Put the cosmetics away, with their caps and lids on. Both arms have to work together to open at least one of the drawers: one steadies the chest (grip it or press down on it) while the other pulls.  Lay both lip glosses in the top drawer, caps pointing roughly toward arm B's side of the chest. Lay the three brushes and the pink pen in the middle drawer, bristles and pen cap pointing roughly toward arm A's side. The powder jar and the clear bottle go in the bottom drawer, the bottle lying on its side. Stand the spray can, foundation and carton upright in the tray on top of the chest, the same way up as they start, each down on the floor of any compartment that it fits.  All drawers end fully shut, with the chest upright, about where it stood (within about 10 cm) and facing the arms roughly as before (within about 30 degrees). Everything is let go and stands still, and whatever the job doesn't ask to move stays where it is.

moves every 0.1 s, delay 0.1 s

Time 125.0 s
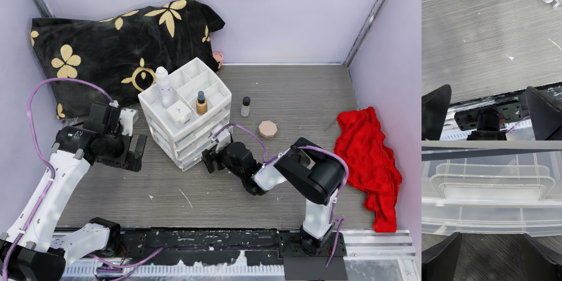C561 R497732377439536571576499565069 L436696348511590542597499475088

R499498500500500501509
R499499500500500501509
R500499500500500501509
R500499500500500500509
R499498500501500500509
R504495494502501501509
R509491488503501503509
R515491480503501502509
R521492474502501502509
R524492473502502502509
R524492473502502503509
R524494472502503503505
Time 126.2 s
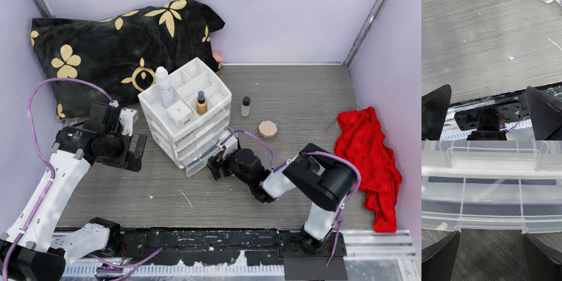C561 R503731371438536570575499566076 L436696348511590542597499475088

R524496471502502502500
R524498471
R524498473
R521498477
R518499480501502501500
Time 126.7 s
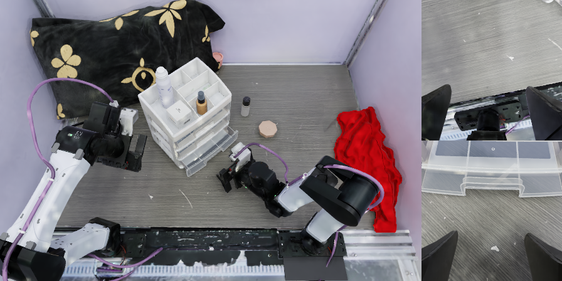C561 R512731361438535570575499566078 L436696348511590542597499475088

R513500486
R510502491499502499500
R508504494
R507505494499502498500
R507507494499502498500
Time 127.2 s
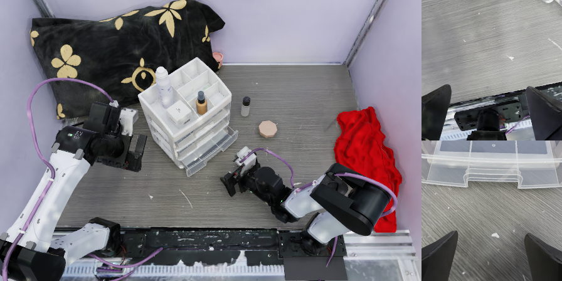C561 R515730358437533571575500566078 L436696348511590542597499475088

R507508494498502498500
R507507494498502498500
R506506495499502498500
R505505496
R503503498
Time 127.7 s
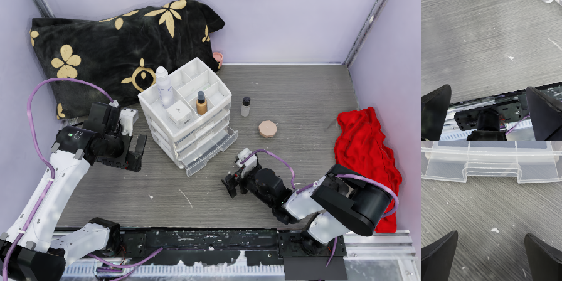C561 R516731356439535571575499566078 L436696348511590542597499475088

hold
hold
hold
hold
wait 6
R508502505496501496506 L504497498498501508460
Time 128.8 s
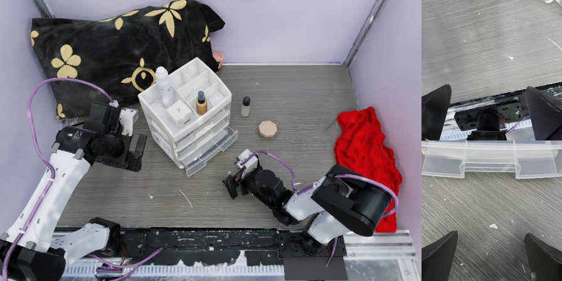C561 R517732356440535572576499565078 L436696348511590542597499475088

R517505510493501492506 L507494497495501517460
R530498522489506490505 L532487496495511521460
R539490533487510491500 L549482496498518522476
R547488541483514490500 L567484489497524516481
R553494543478515488500 L575486482496527510492
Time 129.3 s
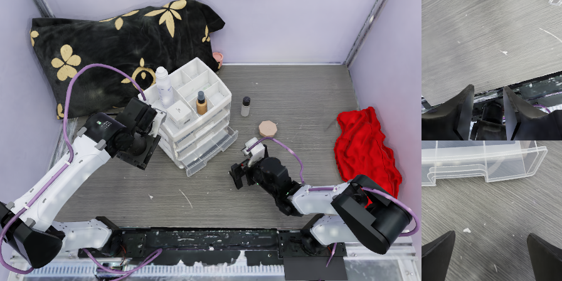C561 R525727365449541576583500556084 L451692347505593536588513455030

R556498545476517488500 L571490487498523504500
R556498545476517489500 L568496495500520500500
R550499540477517490500 L555507510503514499500
R546500537479516492500 L548513523506510498500
R533507529484512494500 L544526536508507500500
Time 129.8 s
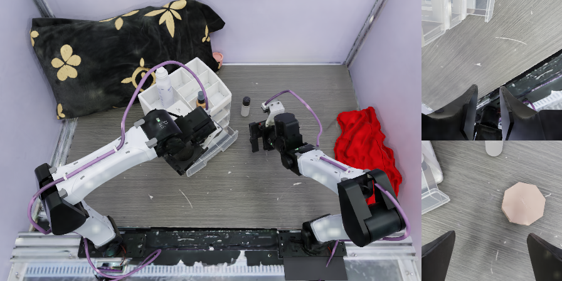C561 R545720389475559577595501530085 L479691344510594531570516430026

R525514523488509496500 L543536544509505503500
R516519509490505497500 L538543545508504505500
R512517502492503497500 L533545542507503506500
R509506500496502498500 L520537534506502504500
R508499502 L510528529506501502500
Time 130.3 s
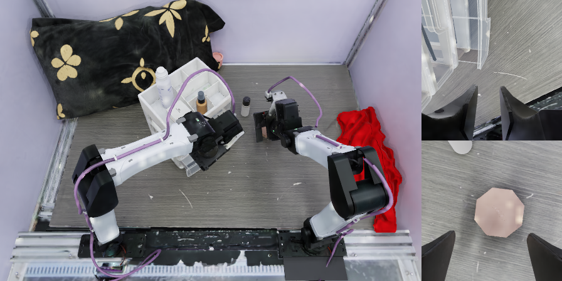C561 R550726395483569570597500523085 L492708355505594532564522426026

R508497502 L502517524506501500500
R508497502 L496514520505500500500
R508497502 L491515516503499502500
R508497502 L490514513503499503500
R507497502 L491511511502499503500
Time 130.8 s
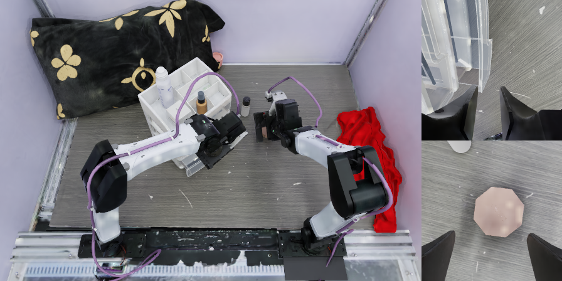C561 R551726395484570570597500523085 L494714360507593535563523426026

R504497502 L492509509502499503500
R502497501 L493506509502499503500
L493506508502499503500
L492506507502499503500
L492506507502499503500
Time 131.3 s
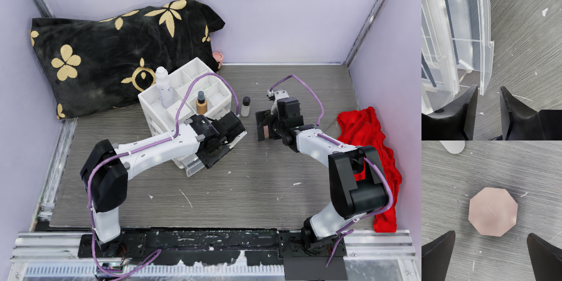C561 R552726395485570570598500521085 L494715360507593536563524426026

L493506506
L496504505
L498502503
hold
hold
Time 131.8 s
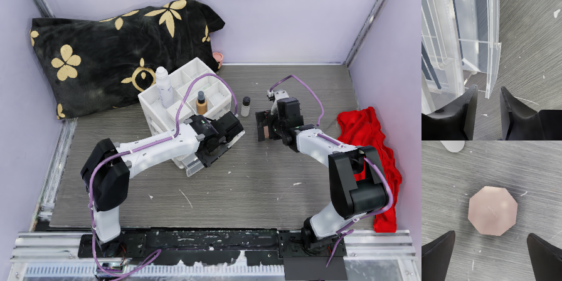C561 R552726395485571569598500521085 L492716362504593538563527427026

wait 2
R497504509501503501500 L499509501
R495510517502506501500 L497519502499500499500
R496518520501508501500 L496524504
R497525518501508501500 L498523506
R497523514501507502500 L503516506
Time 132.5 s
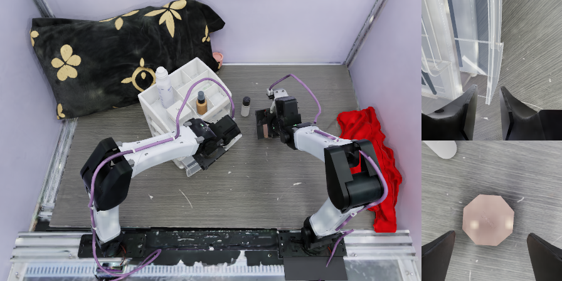C561 R553729399489571569598498517085 L489722363502593537563527427026

R495518512502505502500 L505513505500501497500
R494513510503503503500 L505508502
R493511509502502502500 L505504501
R493507506502502502500 L505502500
R494506504 L504501499
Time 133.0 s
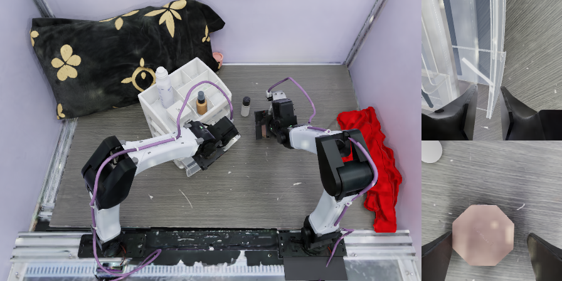C561 R554736401492571570599498513085 L489726364503593538563528428026

R494503503502501502500 L504502499499501499481
R494502503 L503501498499501499481
R494503502 L503501498499501499487
R494504501 L503500499
R494504500 L503500499
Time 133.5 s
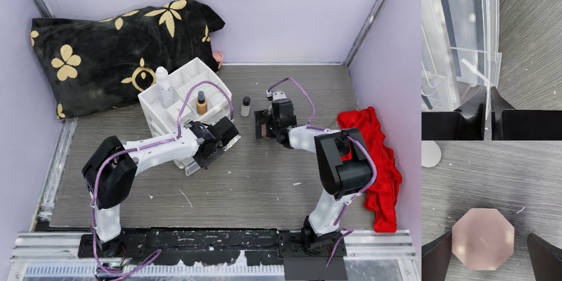C561 R554736402492570571599498512085 L489726364503593538563527427005

R495504499 L502500499
R497503498 L502500499
R499502498 L502500499
R501502498 L502500499
R501503497
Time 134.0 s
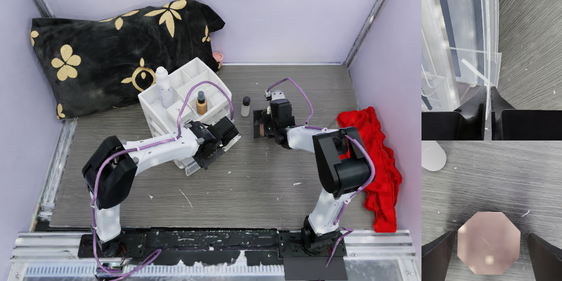C561 R552736403492569572599499512085 L489726364503593537563527427005

R501503497499500500460
R501503497499500500460
R501503497499500500460
R501503497498500500460
R501503497498500500460
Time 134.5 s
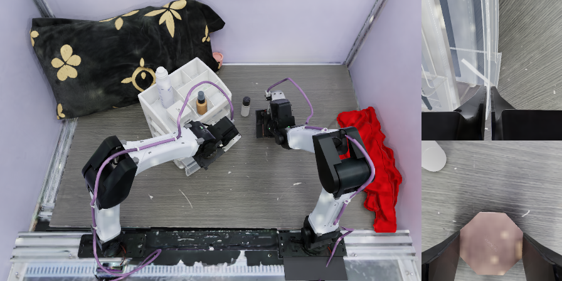C561 R552736403492569572599500512067 L489726364503593537563527427005

R501503497498500500460
R501503497
R501503497
R501503497
R501502497
R501502497
R501502497
R501502497
R500502497
R500502497
R500502497
R501502497
R500502497
R500502497
R500502497 L509496492
R501502498 L518493483502500500500
R501502498 L526493474
R501501499 L531494467
L526495467
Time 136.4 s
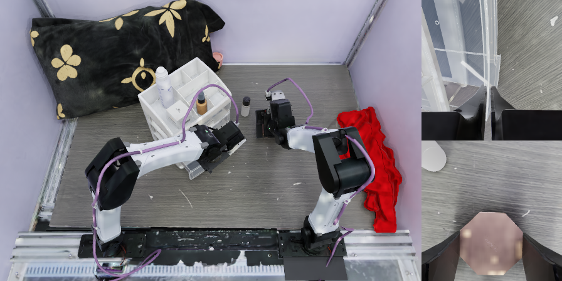C561 R552736403492569572599500512067 L495726360506592538562526426005

L520496469500497501500
L513497475499496502500
L510498479499496502500
L503500485500496503500
L499501489500497503500
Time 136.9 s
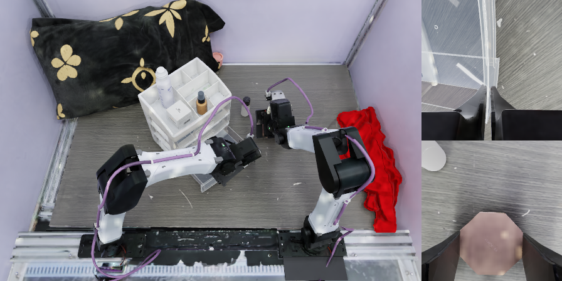C561 R552736403492570571599500512067 L505726350508593537562524426005

L496500493500497504500
L494499495500498504500
L494499496500498504500
L494499496500499504500
L494499496500499504500
